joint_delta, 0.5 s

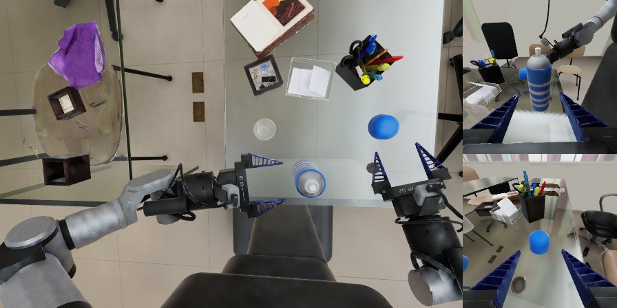R joints 45 -43 17 -116 -37 -15 -106, 221 -278 60, 89 21 -40, 24 -97 2, 87. L joints -21 58 -78 -104 6 -33 75, 154 -8 106, 9 -99 -11, -100 -9 0, 88. Camera 306 -1 757, -13 17 -98, -3 -99 -16

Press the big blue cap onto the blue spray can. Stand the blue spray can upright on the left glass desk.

R466493520530498502513499 L494482498507498511498499
